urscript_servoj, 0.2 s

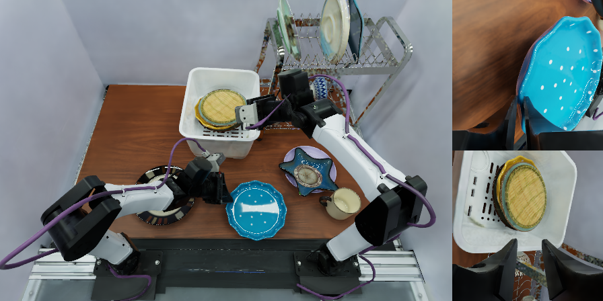R joints 26 92 88 -35 -26 -81, 400 -62 278, 43 70 -57, 67 17 72, 30. L joints -46 87 34 11 16 -42, 197 -1 62, 30 -71 -64, -31 -70 64, 9. Camera -114 27 875, 52 -2 -85, 0 -100 2
servoj([0.4572, 1.6053, 1.5371, -0.6028, -0.4570, -1.4090]) # right
rq_move(168) # right
servoj([-0.7983, 1.5212, 0.5936, 0.1998, 0.2835, -0.7294]) # left
rq_move(229) # left

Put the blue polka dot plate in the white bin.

rq_move(167) # right
servoj([-0.7999, 1.5195, 0.5972, 0.1911, 0.2732, -0.7236]) # left
rq_move(255) # left
